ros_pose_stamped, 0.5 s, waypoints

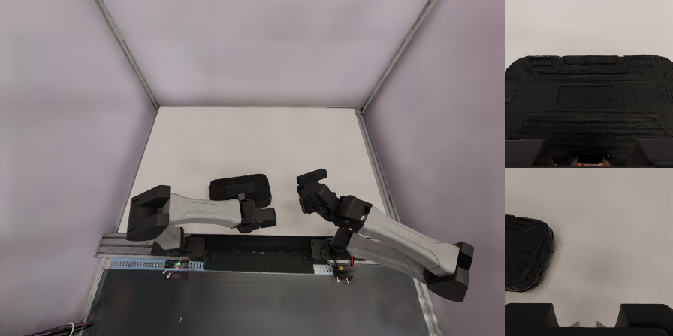R 154 -168 108, 65 25 -72, 36 -93 0, 19. L 135 64 55, 69 16 -70, 19 -98 -3, 26. Camera -123 14 843, 49 1 -87, 2 -100 0
right_pose: {position: {x: 0.1539, y: -0.1683, z: 0.1078}, orientation: {x: -0.911, y: -0.170, z: -0.369, w: 0.068}}
right_gripper: {position: 0.0187}
left_pose: {position: {x: 0.1348, y: 0.0640, z: 0.0554}, orientation: {x: -0.919, y: -0.081, z: -0.382, w: 0.051}}
left_gripper: {position: 0.0264}

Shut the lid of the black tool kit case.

right_pose: {position: {x: 0.1538, y: -0.1683, z: 0.1077}, orientation: {x: -0.911, y: -0.170, z: -0.369, w: 0.068}}
right_gripper: {position: 0.0195}
left_pose: {position: {x: 0.1261, y: 0.0612, z: 0.0552}, orientation: {x: -0.922, y: -0.068, z: -0.379, w: 0.045}}
left_gripper: {position: 0.0303}
